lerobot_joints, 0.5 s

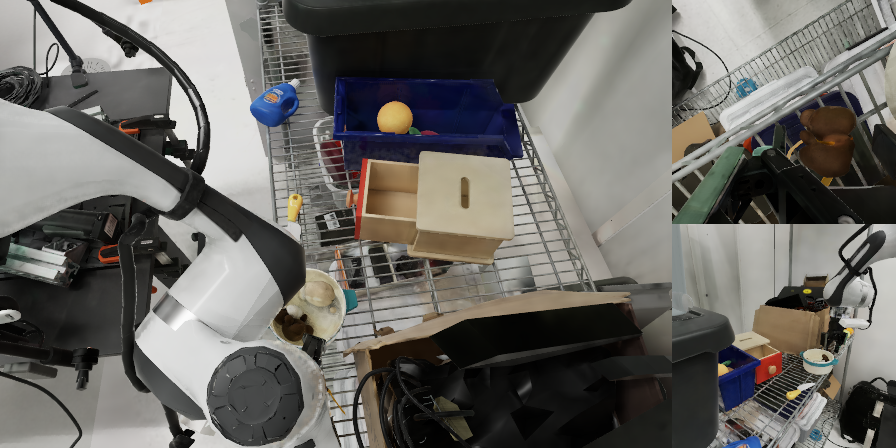R joints -33 55 1 -86 9 139 -14, 593 -352 32, 3 12 -99, 42 90 12, 67. Camera 640 -427 713, 2 45 -89, 100 -7 -1
{"j1.pos": -33.0, "j2.pos": 54.6, "j3.pos": 0.8, "j4.pos": -86.4, "j5.pos": 8.7, "j6.pos": 138.7, "j7.pos": -14.0, "grip.pos": 75}

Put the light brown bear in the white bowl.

{"j1.pos": -32.7, "j2.pos": 56.5, "j3.pos": 0.8, "j4.pos": -84.1, "j5.pos": 9.0, "j6.pos": 139.3, "j7.pos": -14.2, "grip.pos": 75}
